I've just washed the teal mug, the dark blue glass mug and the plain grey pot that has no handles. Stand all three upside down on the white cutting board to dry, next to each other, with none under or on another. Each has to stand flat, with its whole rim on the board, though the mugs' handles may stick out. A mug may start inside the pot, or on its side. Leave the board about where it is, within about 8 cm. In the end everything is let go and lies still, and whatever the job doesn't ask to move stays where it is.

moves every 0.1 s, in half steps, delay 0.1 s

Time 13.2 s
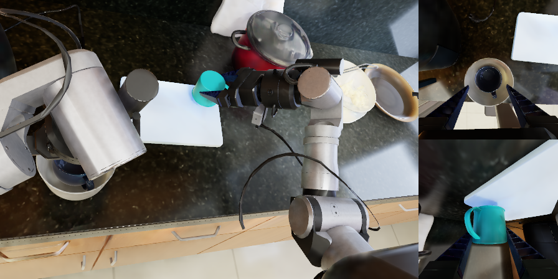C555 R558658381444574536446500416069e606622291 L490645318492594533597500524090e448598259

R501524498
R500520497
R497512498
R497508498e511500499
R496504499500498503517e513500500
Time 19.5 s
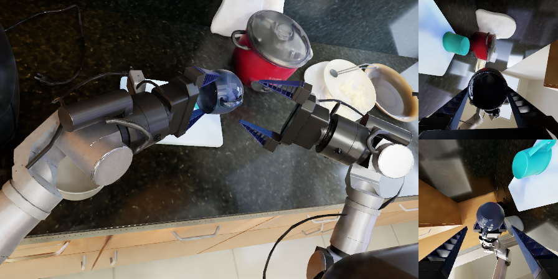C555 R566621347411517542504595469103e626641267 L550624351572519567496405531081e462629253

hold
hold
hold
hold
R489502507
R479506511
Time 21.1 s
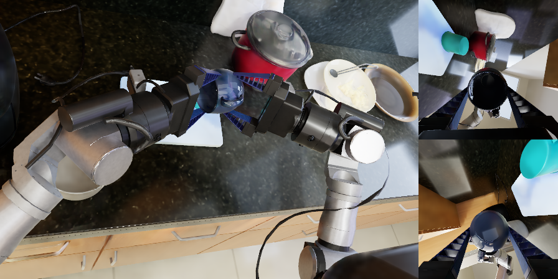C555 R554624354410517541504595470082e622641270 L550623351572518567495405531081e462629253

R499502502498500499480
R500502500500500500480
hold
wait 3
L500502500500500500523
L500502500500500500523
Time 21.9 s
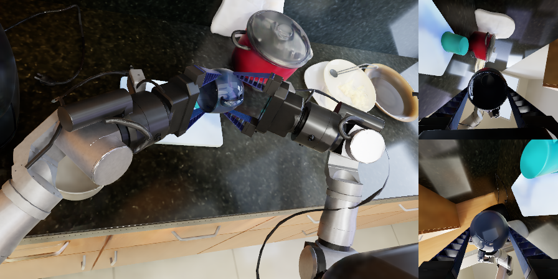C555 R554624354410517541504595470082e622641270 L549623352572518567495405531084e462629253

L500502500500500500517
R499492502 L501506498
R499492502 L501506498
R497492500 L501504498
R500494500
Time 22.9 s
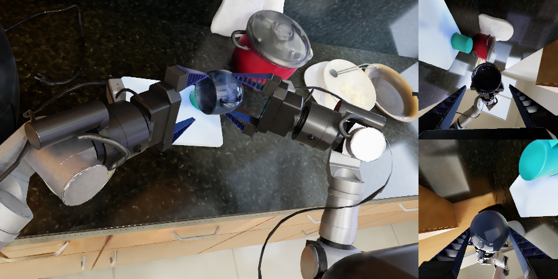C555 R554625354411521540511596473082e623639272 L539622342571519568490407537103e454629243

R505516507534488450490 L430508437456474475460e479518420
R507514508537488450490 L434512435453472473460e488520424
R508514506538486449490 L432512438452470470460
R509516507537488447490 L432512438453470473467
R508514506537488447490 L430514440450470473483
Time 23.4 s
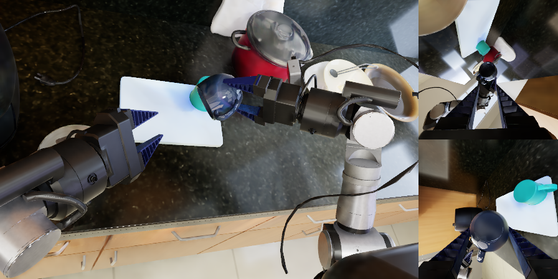C555 R556629356422546543553584507082e629631279 L521625325560534573456438565035e447631223

R508514506537486447490 L436512442454472474500
R509514507538486446490 L438512446457474476500
R509514507538488446490 L457508464470482484500
R508514506538486449490 L472504480483490492500e501500483
R508516506537486450490 L489502489494496495500e505506491
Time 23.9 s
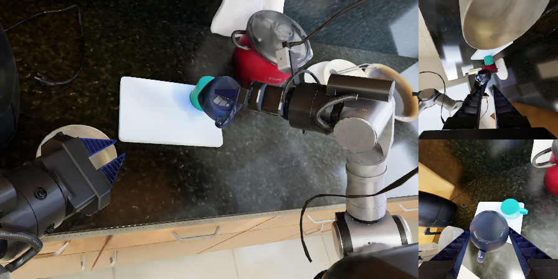C555 R559632358443562554582542538082e632624284 L507628313553549569432475569024e443627211

R511518509535488449490 L495498496
R506536505527490460490
R505554504518494474490
R507574501508498486490
R504582498502500494490
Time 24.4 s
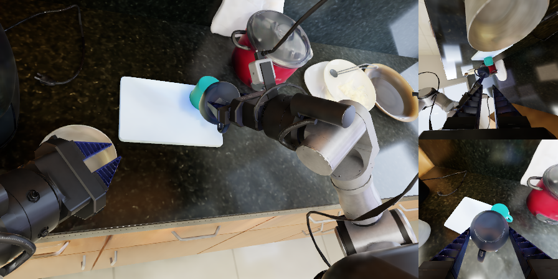C555 R560641360460564566586502551082e633623284 L506629312553550569431477569024e443628210

R504564498
R506544499
R506520502
R504510501
R506504502
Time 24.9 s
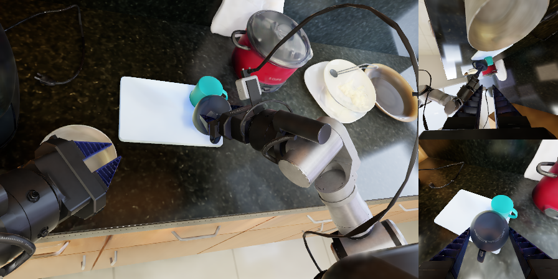C555 R560652360460564566586501551082e634628279 L506628312553549569431477569024e443628210

R506504502
R505504504
R505504504
R504502501
hold
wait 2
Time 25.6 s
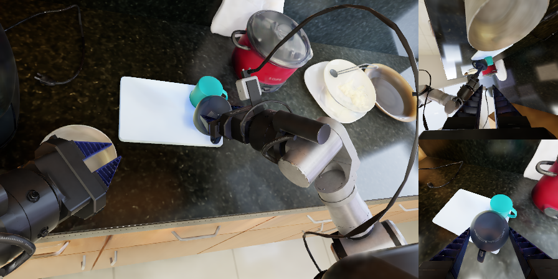C555 R561653360461564566586500551082e634629279 L506628312553549569431477569024e443628210

hold
R498508499
R498518499
R498526496
R500530497499498502490
R500526497
R501522498
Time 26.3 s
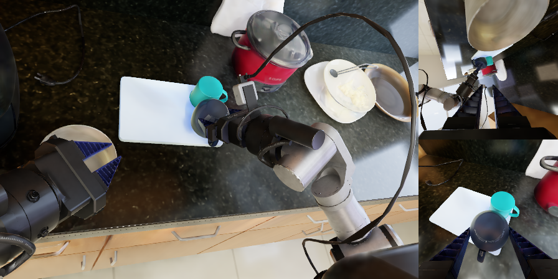C555 R561657360460564566586500552082e634630277 L506628312553549569431477569024e443628210

R498514499
R500510500
R497504500500500500515
R500504500498500499515
R498504499498500499512
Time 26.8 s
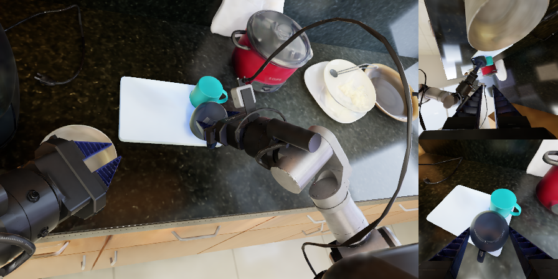C555 R560659360460564566586500552089e635631276 L506628312553549569431477569024e443628210

R500504497
R501506498
R501504498
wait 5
R501474496 L500510497497498500500
R503446492 L497518495
R509408495 L497530490494498498500
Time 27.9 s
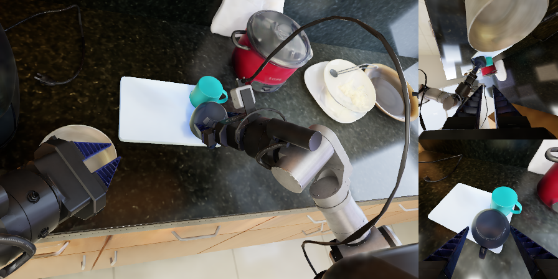C555 R561657358460565565586501552096e635630277 L505629311552550569431478568024e444628209

R516394492 L497536488492496497500
R538404497504498501507 L494538488491494498500
R560422502502496501507 L496538486491496498500
R589448507500496497500 L497538485494496498500
R605460509500496497500 L494538485494496498500
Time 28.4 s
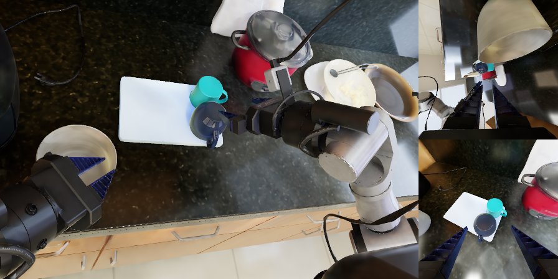C555 R570636356458565563584501555102e641621280 L504638308551553568428483567024e446630204

R609472510498496499500 L496536486491496498500
R605474512498496499500 L496534489491496498500
R575482508 L496526492494496498500
R548486507 L497518495
R520494503 L500510497
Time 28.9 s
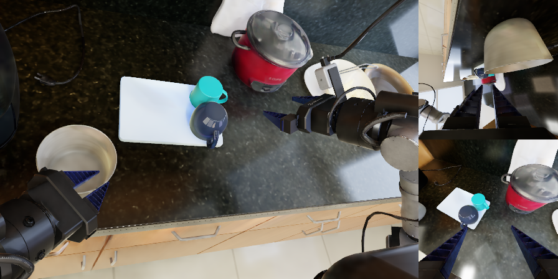C555 R592630358456567560581501558103e654614274 L503645305549556567425488565024e448632199

R512496504 L500506500
R503498502
R503498502
R503498502
R503498502
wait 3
L503510502
L505518507
L508528509
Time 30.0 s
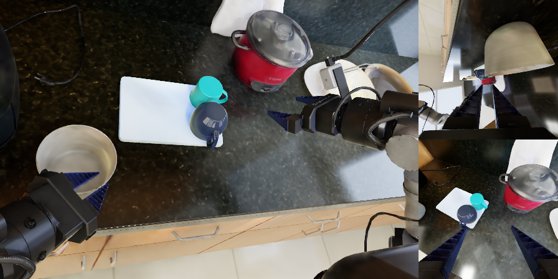C555 R594630358457567560582501558103e654614273 L503647306549556567425488565024e449633198

L508534512
L510538510
L510536510
L507524508
L503514505
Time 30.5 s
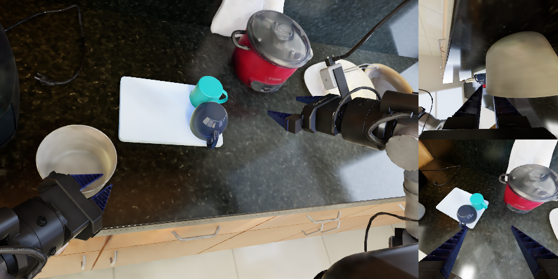C555 R594630358457567560582501558103e654614273 L505656308549556567425488565024e452636199

L500506503501500498476
L500502500500500500476
L500502497500500500490
L500502497500502500495
L500502497498500499495
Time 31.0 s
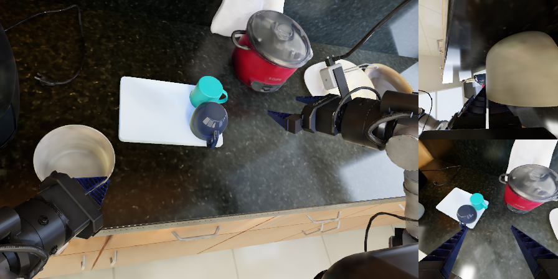C555 R594630358457567560582501558103e654614273 L506657309549555567425487565006e453637199

L500502497498500499495
hold
hold
hold
hold
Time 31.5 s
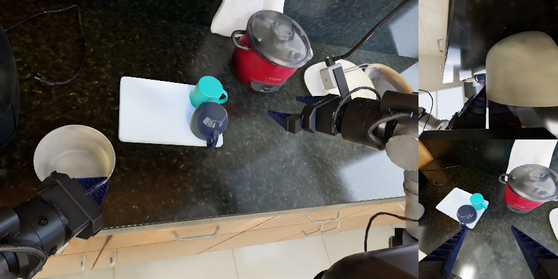C555 R594630358457567560582501558103e654614273 L506657309550555567426487566006e453636199

L500488500500502503495
L500474503502504507495
L502448514515516520495
L504428524526524531495
L507430533533528539495
L510438539536530544495
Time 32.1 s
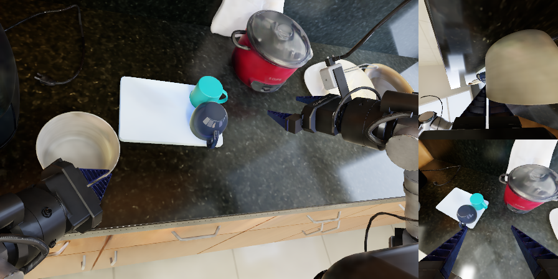C555 R594630358457567560582501558103e654614273 L506649311548557566438469572006e447632206

L512458546540524547495
L516472551541520548495e506504548
L523478551540520547495
L523476554542520546495
L523480554542520546495
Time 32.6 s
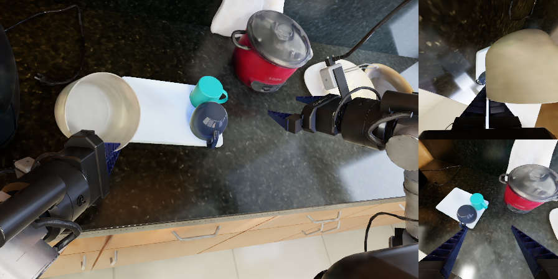C555 R594630358457567560582501558103e654614273 L508642323538553576477426563006e445630219

L525482553541518545495
L521480555540518547495
L519482553538518548495
L512486558536514551495e525514540
L510492559531510555495e531516545
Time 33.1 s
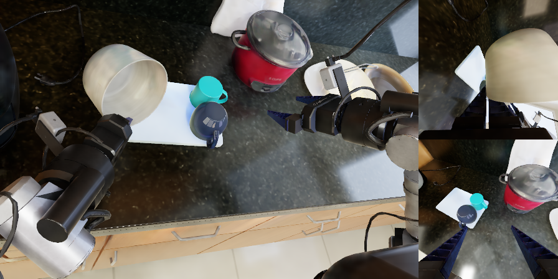C555 R594630358457567560582501558103e654614273 L511640336530541586520409537006e448631227

L506492561528508555495
L506492561528508555495
L504492562528506558495
L506494561528506558495
L506494561527506557495e534510534
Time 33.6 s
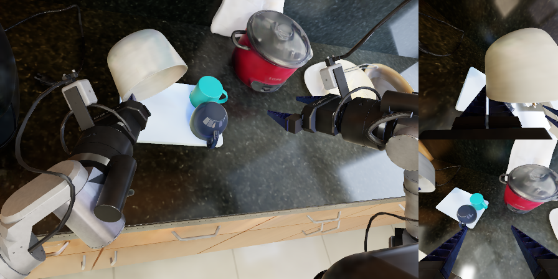C555 R594630358457567560582501558103e654614273 L511641353515530594571431511006e455632239

L504496559527506557495e536510531
L504494559527506557495
L503496561527506560495
L506504551525508558495
L506516541522508559495
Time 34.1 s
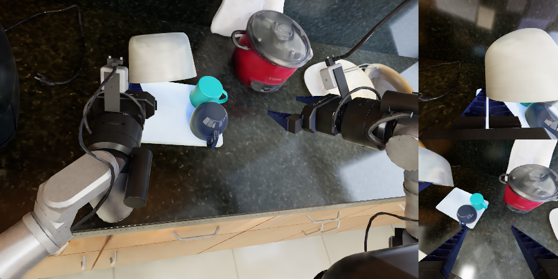C555 R594630358457567560582501558103e654614273 L510643368507513599597478496006e463634247

L506530525518506558495e534522502
L506540512515504555495e535528492
L502532504510502536495
L503518502507502521495
L509500502504504508495
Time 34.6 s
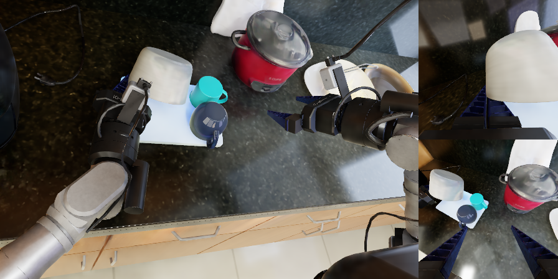C555 R594630358457567560582501558103e654614273 L510652372507504600597524492006e469638247

L507496501
L506488502
L508486503
L508486503
L506488502
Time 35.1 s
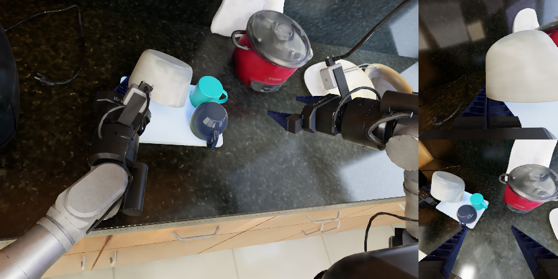C555 R594630358457567560582501558103e654614273 L510653372508504600596526491006e469638247

L503492500
L500494500
hold
hold
hold
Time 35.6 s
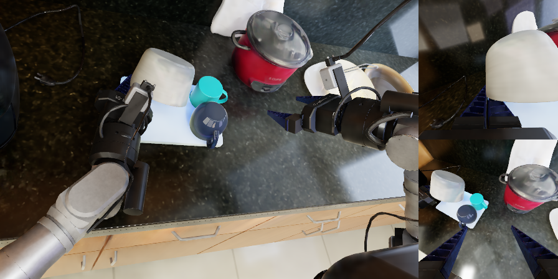C555 R594630358457567560582501558103e654614273 L511652372509503600596526491006e469638248

hold
L500508503
L501516506
L501524508499498502495
L500528510
L499520507
L499512504
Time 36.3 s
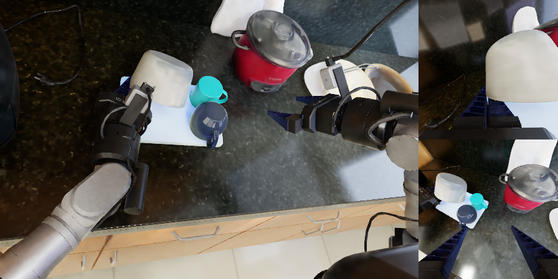C555 R594630358457567560582501558103e654614273 L511656374508503600596526492006e472639248

L500506503500500500514
L502504501500500500511
L500504500499500502507
L498506499
L500506497
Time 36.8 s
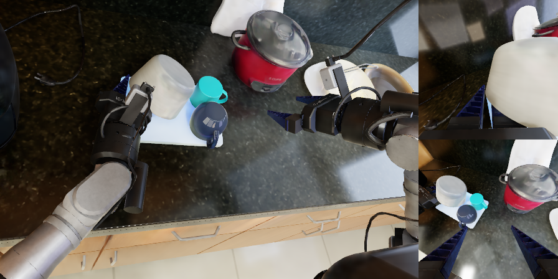C555 R594630358457567560582501558103e654614273 L511656375508503600596526492016e473639249

L501508498
L501506498
L501504498
hold
hold
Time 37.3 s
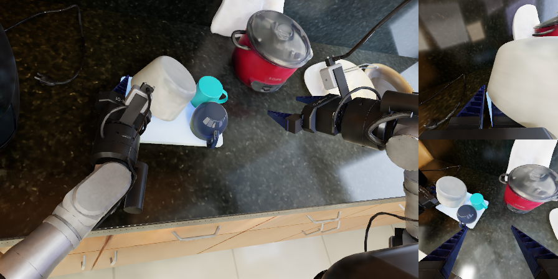C555 R594630358457567560582501558103e654614273 L511656375508503600596527492016e473639248

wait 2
L501506493496500499500
L500512487490500497500
L501516480487500494500
L503516477485500493500
L503518474485500493500
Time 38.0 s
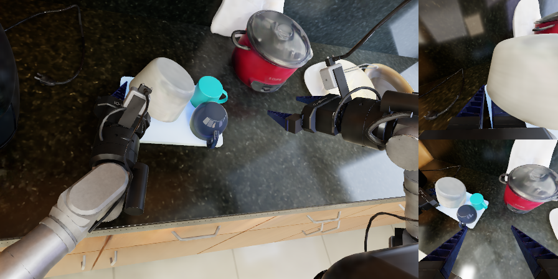C555 R594630358457567560582501558103e654614273 L511660372507512599597523490016e470638248

L500516474486498492500
L500518474487498490500
L500518474487498490500
L497516472488498493500
L498512470489500494500
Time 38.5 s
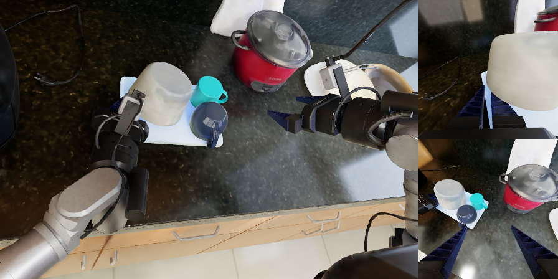C555 R594630358457567560582501558103e654614273 L510665365507524597599513489016e465637245

L499512469489500494500
L499512469491498495500e492506481
L499506463491498498500e491508475
L496502456491498498500
L491486450490502497500
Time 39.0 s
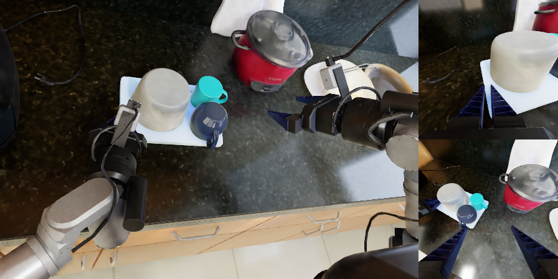C555 R594630358457567560582501558103e654614273 L510669355507533594599509489016e461636241

L489476446488506498500
L487438446483514499540
L483412444477520497540
L479384455481522498540e422396499
L479388455481522498540e435392492
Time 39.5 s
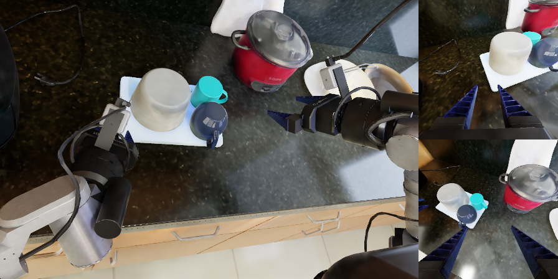C555 R594630358457567560582501558103e654614273 L506657340518550584597503477055e446622238

L484414472488516498540
L489444489496510499525
L497478495498504499510
L496488502
hold
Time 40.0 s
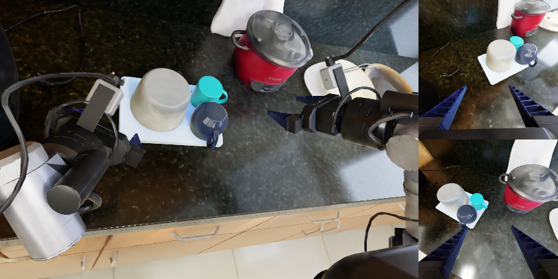C555 R594630358457567560582501558103e654614273 L503643334528557577594500467102e436605237

hold
L498498503
L498498503
hold
hold
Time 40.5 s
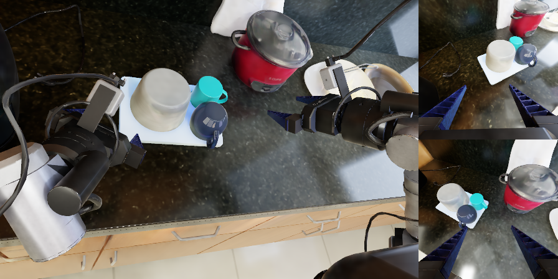C555 R594630358457567560582501558103e654614273 L504642334528557577594500466103e436605237

hold
hold
hold
hold
hold
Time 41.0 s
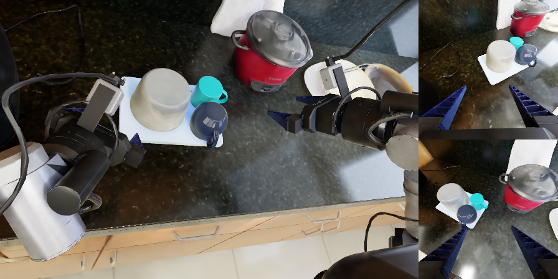C555 R594630358457567560582501558103e654614273 L503642334528557577594500467103e436605237

hold
hold
hold
hold
hold
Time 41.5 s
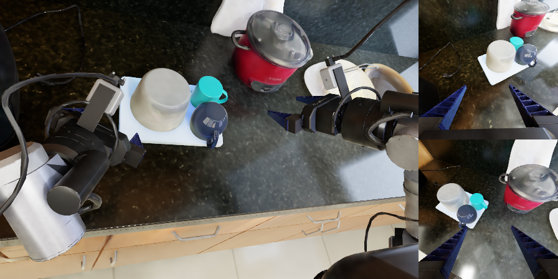C555 R594630358457567560582501558103e654614273 L503642334528557577594500467103e436605237

done
